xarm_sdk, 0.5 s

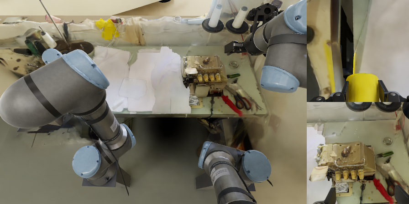R 375 -257 433, 51 0 -86, 0 -100 0, 88. L 485 535 94, 31 10 -95, -1 -99 -11, 46. Camera -123 50 939, 48 3 -88, 3 -100 -2
right.set_servo_cartesian([374.6, -256.7, 432.6, -179.8, -30.4, -0.4])
right.set_gripper_position(850)
left.set_servo_cartesian([485.4, 534.5, 94.4, -173.3, -17.9, -2.5])
left.set_gripper_position(451)

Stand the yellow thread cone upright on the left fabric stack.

left.set_servo_cartesian([448.4, 512.4, 123.3, -173.8, -8.7, -2.4])
left.set_gripper_position(61)
